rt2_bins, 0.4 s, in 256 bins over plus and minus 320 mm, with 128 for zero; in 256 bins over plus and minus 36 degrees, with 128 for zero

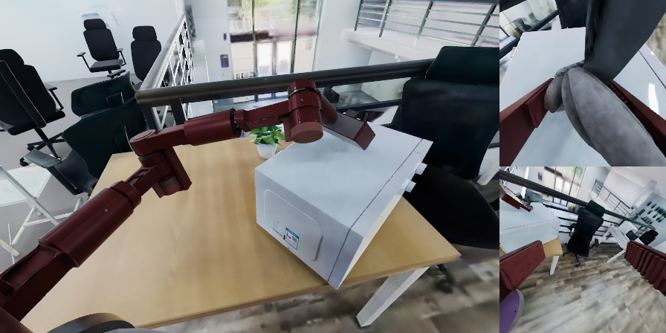R 223 -477 626, 91 1 -40, 20 -89 41, 92. L 690 -27 303, 65 -40 -64, -52 -85 0, 55. Base. Head 23 40. Camera 97 21 646, 70 32 -64, 39 -92 -4

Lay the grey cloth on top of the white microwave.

0 128 128 128 128 128 128 0 128 128 121 128 128 128 0 128 128 128 128 128
